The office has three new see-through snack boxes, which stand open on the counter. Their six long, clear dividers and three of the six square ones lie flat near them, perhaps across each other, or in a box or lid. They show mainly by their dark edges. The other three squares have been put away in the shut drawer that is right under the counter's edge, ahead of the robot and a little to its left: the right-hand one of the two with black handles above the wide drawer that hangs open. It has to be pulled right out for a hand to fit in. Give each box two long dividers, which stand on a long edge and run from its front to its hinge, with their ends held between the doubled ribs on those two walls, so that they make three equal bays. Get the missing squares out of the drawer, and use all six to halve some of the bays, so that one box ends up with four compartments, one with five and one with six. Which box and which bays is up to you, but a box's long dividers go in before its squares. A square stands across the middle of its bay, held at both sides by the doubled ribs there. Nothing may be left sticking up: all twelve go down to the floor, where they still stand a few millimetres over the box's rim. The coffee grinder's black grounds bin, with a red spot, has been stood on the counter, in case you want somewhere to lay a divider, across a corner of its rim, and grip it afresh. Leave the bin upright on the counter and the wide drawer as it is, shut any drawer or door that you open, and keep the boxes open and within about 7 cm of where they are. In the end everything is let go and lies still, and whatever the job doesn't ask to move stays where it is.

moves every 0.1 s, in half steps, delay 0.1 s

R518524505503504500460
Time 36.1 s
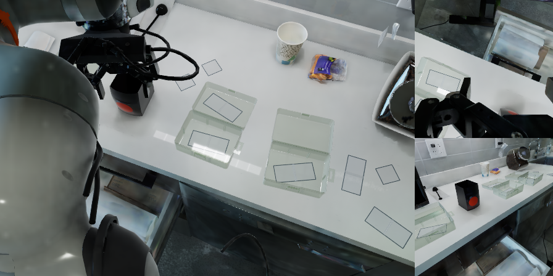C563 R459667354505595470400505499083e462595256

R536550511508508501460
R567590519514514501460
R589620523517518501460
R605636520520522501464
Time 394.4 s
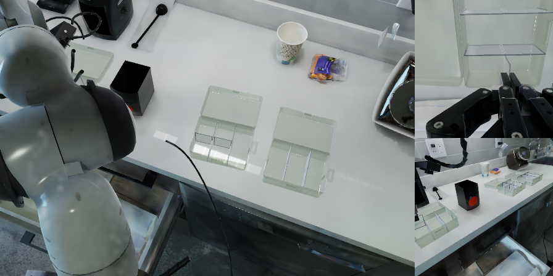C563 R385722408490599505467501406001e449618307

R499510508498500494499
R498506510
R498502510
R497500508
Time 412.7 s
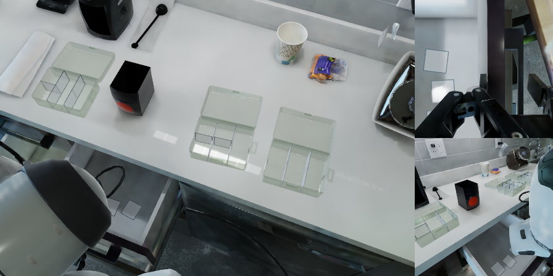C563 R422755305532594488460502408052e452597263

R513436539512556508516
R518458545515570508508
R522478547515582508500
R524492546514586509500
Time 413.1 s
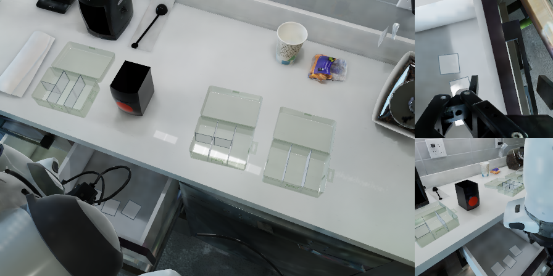C563 R422747311525596488435508425068e455596255

R521500548515590511500
R516502552516590512500
R516502552519590513500
R516502552519590513500
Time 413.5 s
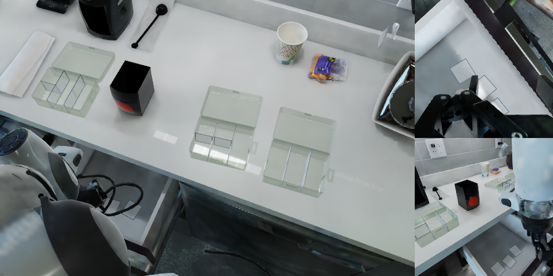C563 R424747318515598488408510461068e456596255

R518502551519590513500
R519500552519590513500
R521500551518586511500
R521500548518582511500
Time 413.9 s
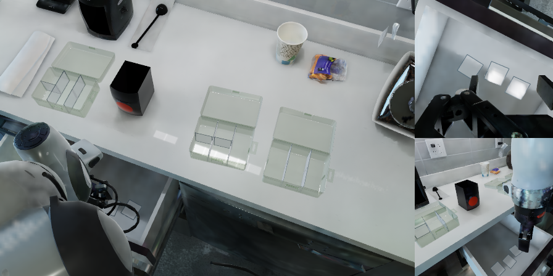C563 R425747325506600494400506505068e457596256

R520500538514568509500
R519500531511554506500
R516500521507534505500
R512500514503520503500
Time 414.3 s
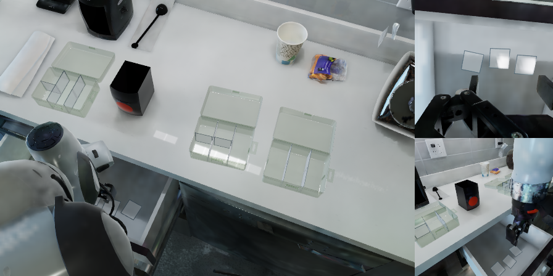C563 R426747330502600499406502533068e457596256

R511500509501510502500
R511500506500506503500
R511500506
R511500506
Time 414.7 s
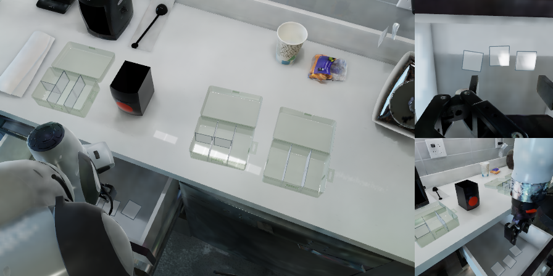C563 R426747330501600499407501536068e457596256

R511500506
R508502503
R504502502
hold
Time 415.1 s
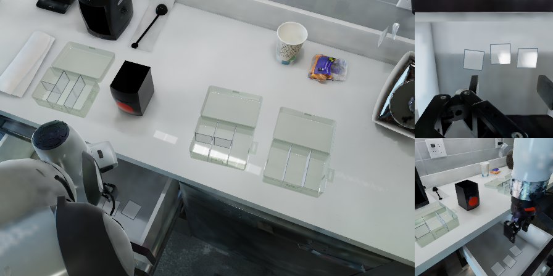C563 R428747331500600499408501538068e457596256

hold
hold
hold
hold
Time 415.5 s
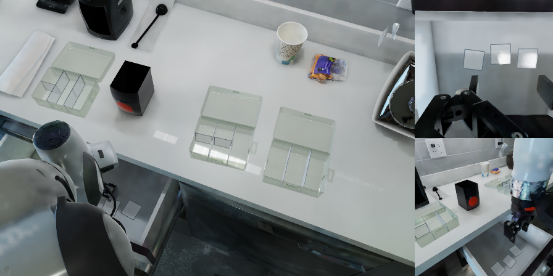C563 R428747331500600499407500537068e457596256

R490512519500494500495
R479524540500490500495
R482566543499490498500
R486604539497492500500
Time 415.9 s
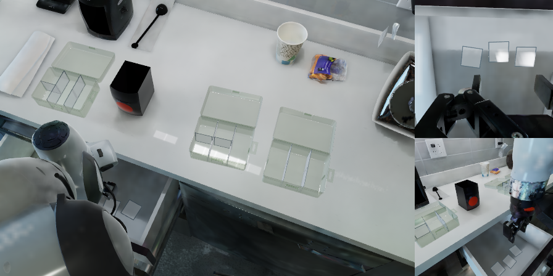C563 R427748334501600502406500533063e456597262

R488638529
R487658519491502502500
R489656518491506502500
R490646516493506501500
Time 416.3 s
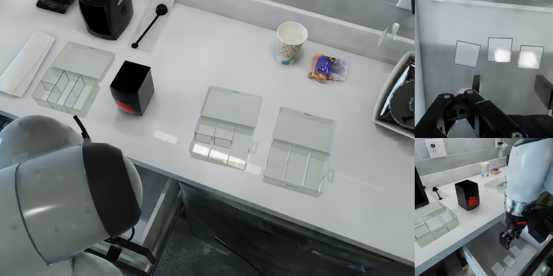C563 R427764336500600502405500530063e455602282

R490620516494504500500
R492594515495504497500
R496562514
R499538514
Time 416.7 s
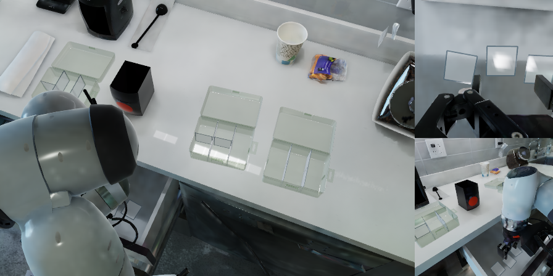C563 R426778337499600499405499532063e451610298

R502524511
R504516507
R504514505
R504514505
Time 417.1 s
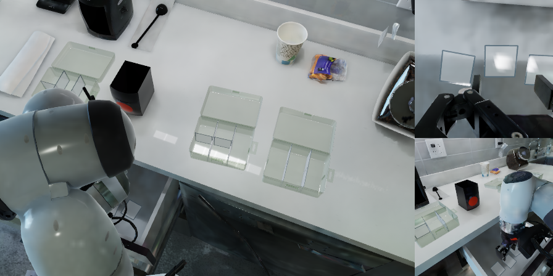C563 R425779338500600499405500532063e450612301

R503514503
R501512502
R501508502
hold
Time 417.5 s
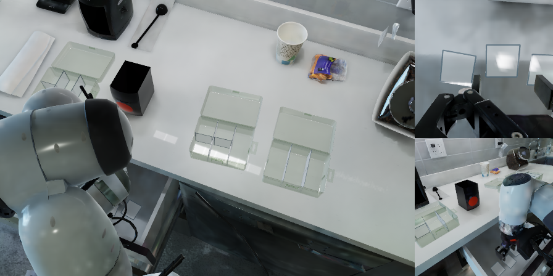C563 R426781338501600499405501533063e449613302

hold
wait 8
R502520499
R502544499
R502558499
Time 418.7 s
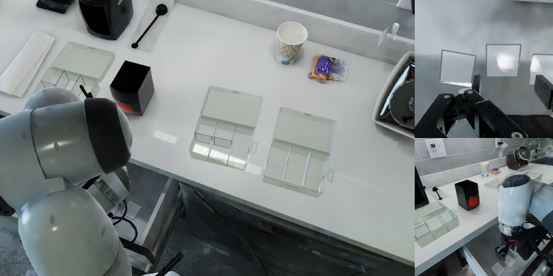C563 R426782338501600499405501533063e447615303

R497568500
R496562501
R495552504
R495536507
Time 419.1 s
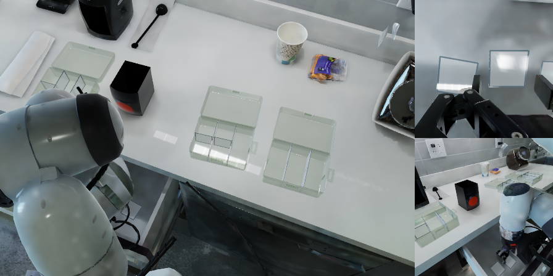C563 R426789337501600499405501532063e444620307

R497522508
R498514507
R498510507
R498510504
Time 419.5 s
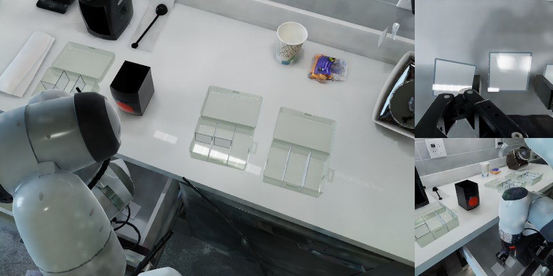C563 R426791338501600499405501532063e442622309

R497510503
R498510501
R498508501
R498504501
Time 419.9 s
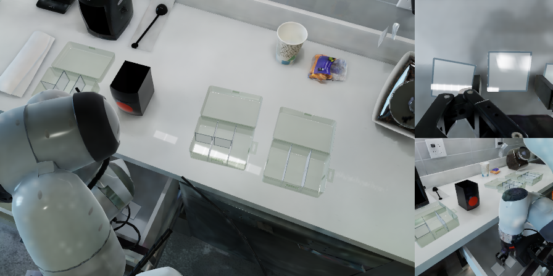C563 R426792338501600499405501532063e442623310

hold
hold
R500498500501500502460
R502498499500500500460
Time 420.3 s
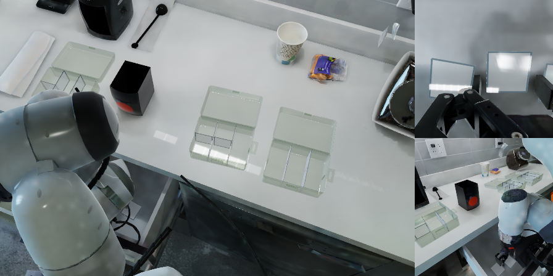C563 R426792338501600499405501532060e442623310

R502498499500500500460
R500500500500500500460
R500500500500500500460
R500500500500500500460
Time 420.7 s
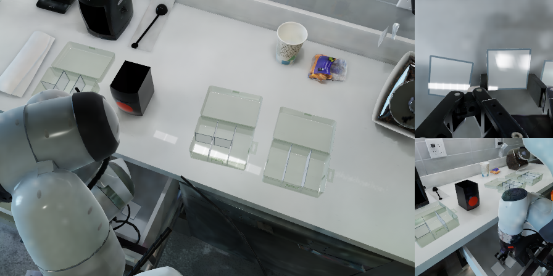C563 R426791339500600500405500533048e442623310

R500500500500500500460
R499468498
R500434497
R500380494
R505334488
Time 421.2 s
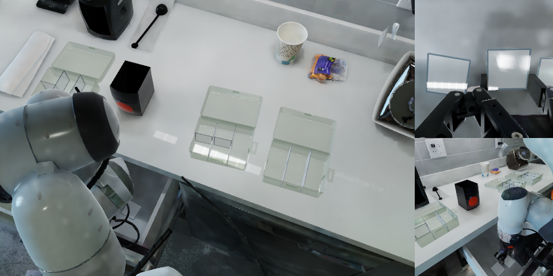C563 R424788340499600501406499533048e445618305

R514298482
R528280478500496494490
R542278472501494492490
R546286465501492489490
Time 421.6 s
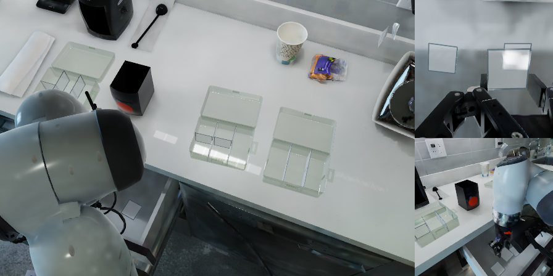C563 R420761342496600499407496536048e455604285

R547294478502484490490
R544302496503478492490
R541310523502470493490
R535318543500464494490
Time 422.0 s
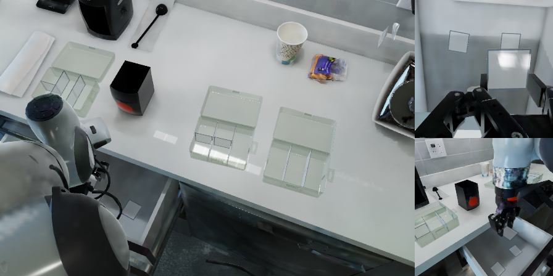C563 R424733343499600501404499529047e456596255

R530328567497458497490
R529338581497454497490
R534376609496444495490
R539408633495434494490
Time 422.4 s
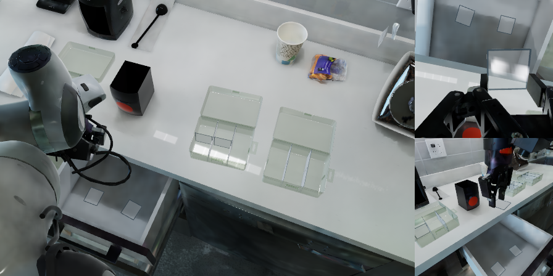C563 R426708356499600503400498509047e457596248

R542452657493426495490
R544486674490422495490
R543508680489422494490
R541514680489424494490
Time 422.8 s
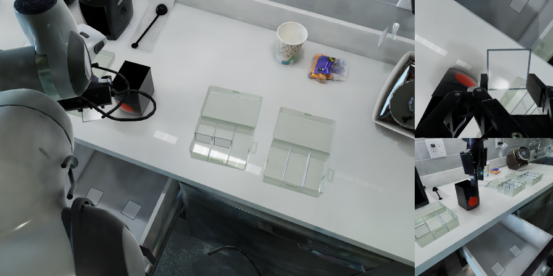C563 R431701378499600504404500474047e459597263

R533522650490436495490
R526526621493448495490
R519532574493466495490
R516536536493478495490
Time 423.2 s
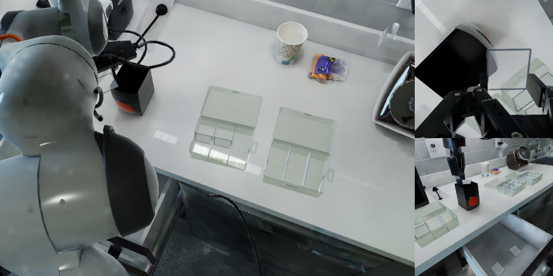C563 R434706397499600503414500450047e460601282

R515526514495486494490
R514516504496490495490
R514508504499492496490
R513506502500492497490
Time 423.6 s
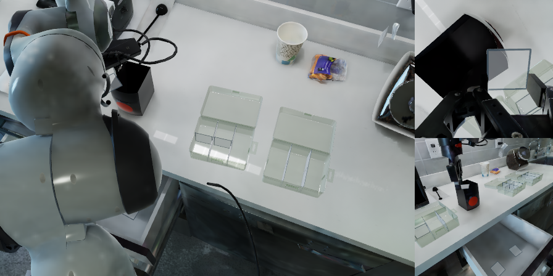C563 R434711398499600500415499447047e460603288

R514504504502494496490
R512506505502494496490
R514504504502494496490
R513502502502494496490
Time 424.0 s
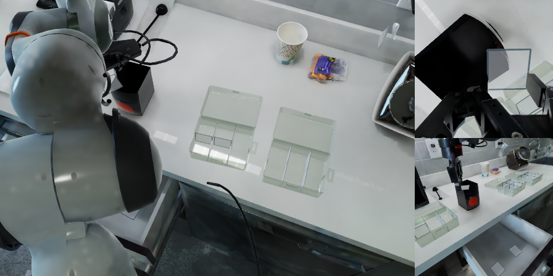C563 R434712398499600500415499447047e460604289

R513498502502494496490
R513498502502494496490
R513496502502494496490
R513496502502494496490
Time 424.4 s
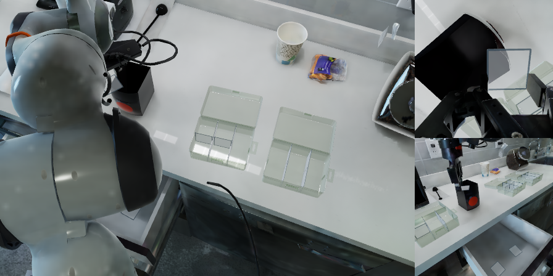C563 R434712399500600500416500446047e460604289

R510496502
R507496502
R506496500
hold
